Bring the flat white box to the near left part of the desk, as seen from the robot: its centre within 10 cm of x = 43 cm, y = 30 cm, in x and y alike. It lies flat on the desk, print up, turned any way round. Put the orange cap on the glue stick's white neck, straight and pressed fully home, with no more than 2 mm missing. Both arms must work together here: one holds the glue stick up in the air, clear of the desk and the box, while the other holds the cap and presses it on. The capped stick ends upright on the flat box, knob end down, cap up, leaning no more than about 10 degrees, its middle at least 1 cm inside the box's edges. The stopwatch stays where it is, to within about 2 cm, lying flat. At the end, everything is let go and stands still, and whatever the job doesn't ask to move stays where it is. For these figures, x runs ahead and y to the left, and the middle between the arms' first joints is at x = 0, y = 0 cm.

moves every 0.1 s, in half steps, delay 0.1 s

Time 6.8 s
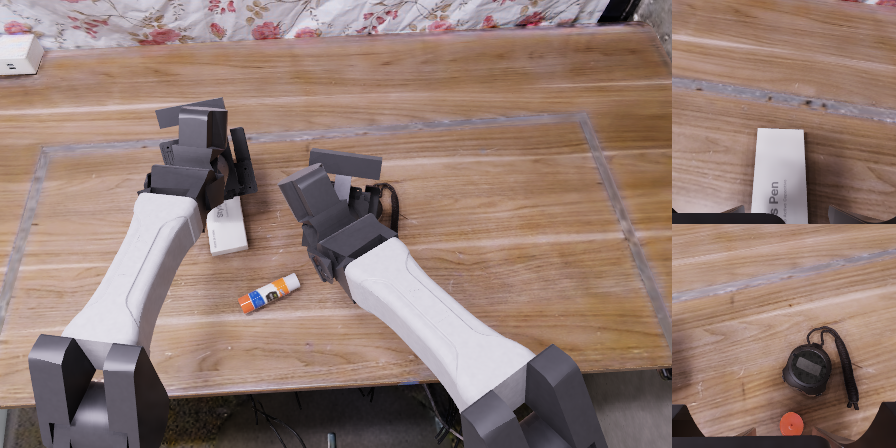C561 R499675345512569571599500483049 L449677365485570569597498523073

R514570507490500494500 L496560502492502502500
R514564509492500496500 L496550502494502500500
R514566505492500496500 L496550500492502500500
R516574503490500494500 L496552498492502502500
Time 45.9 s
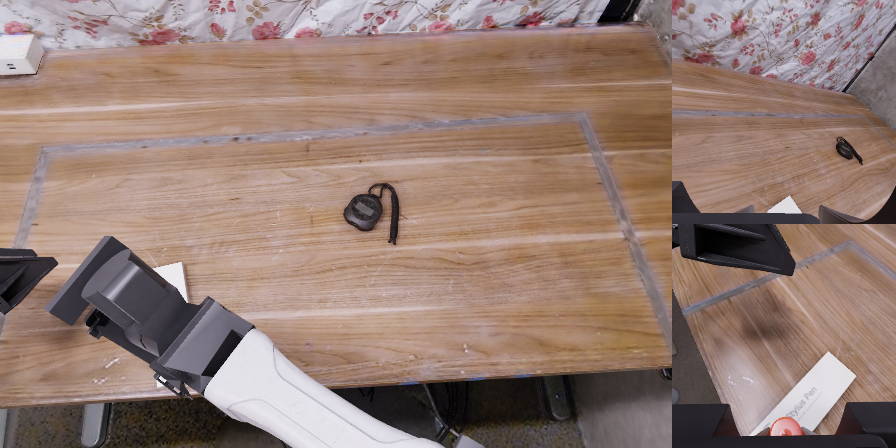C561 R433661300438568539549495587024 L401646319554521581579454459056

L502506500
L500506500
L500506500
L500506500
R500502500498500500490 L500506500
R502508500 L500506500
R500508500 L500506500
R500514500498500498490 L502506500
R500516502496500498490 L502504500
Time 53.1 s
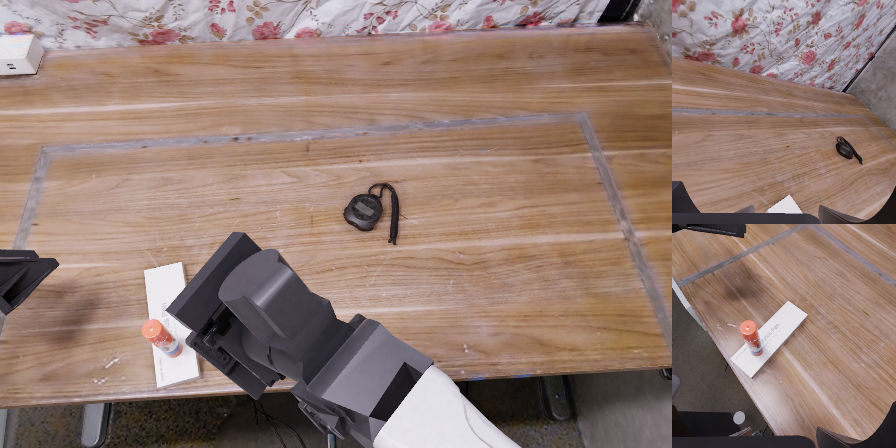C561 R470646292444571543558496582056 L402647319554521581579454459056

R512488493
R510490492
R510490492
R510490492
R508490494
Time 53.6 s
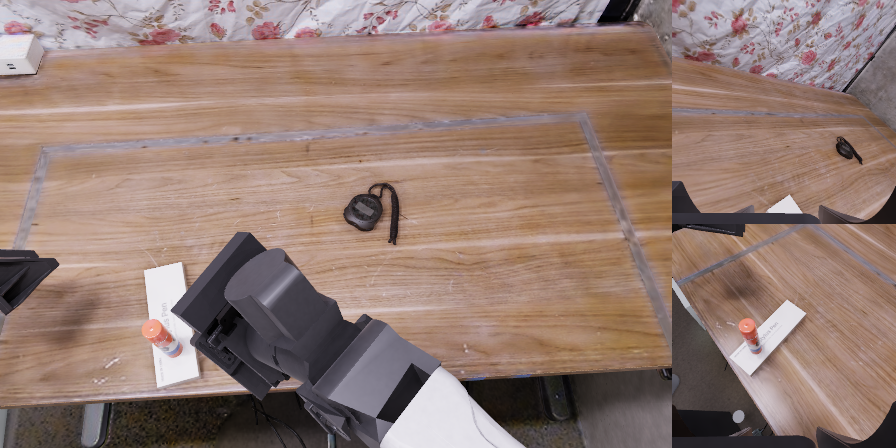C561 R471645292443571543557496582056 L402647319554521581579454459056

R506492498
R504498500
hold
hold
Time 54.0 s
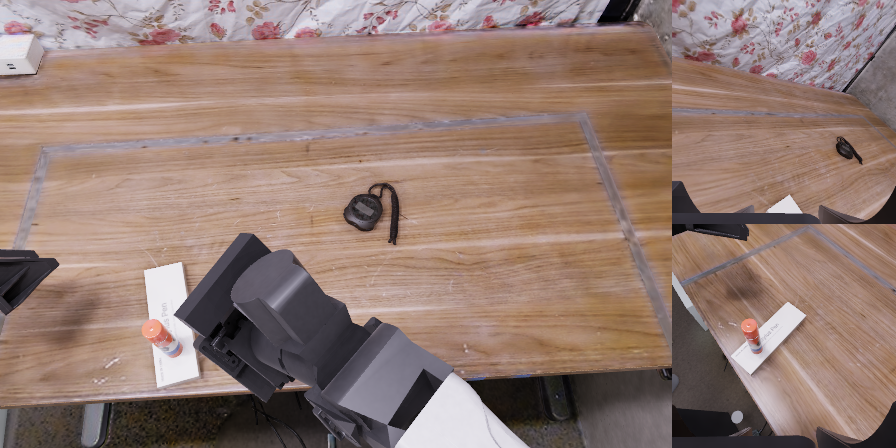C561 R472644291443570543556495583056 L402647319554521581579454459056

hold
hold
hold
hold
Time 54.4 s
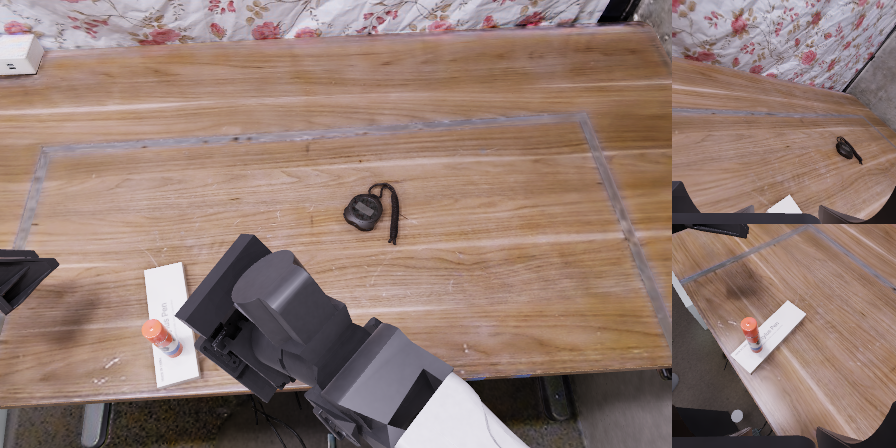C561 R472644291443570543556495583056 L402647319554521581579454459056

hold
hold
hold
hold
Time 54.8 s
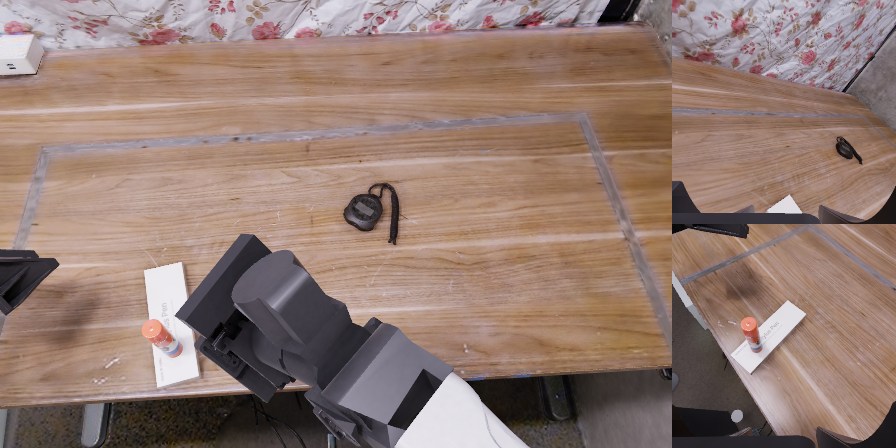C561 R472644291443570543556495583056 L402647319554521581579454459056

hold
hold
hold
hold
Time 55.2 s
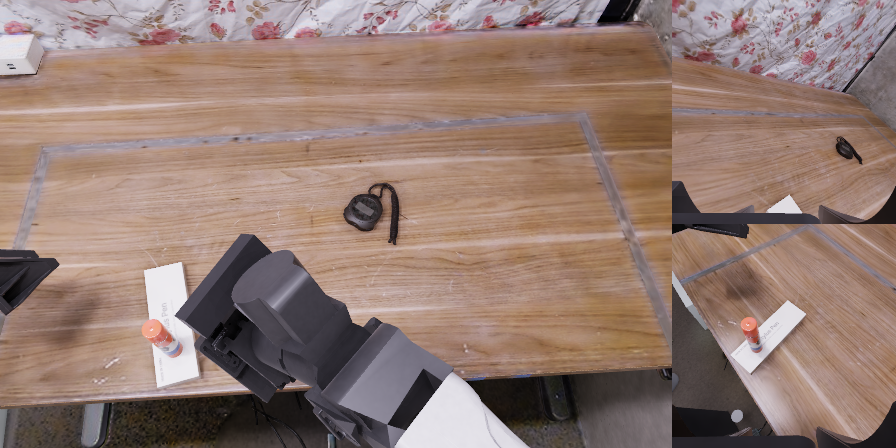C561 R472644291443570543556495583056 L402647319554521581579454459056

done
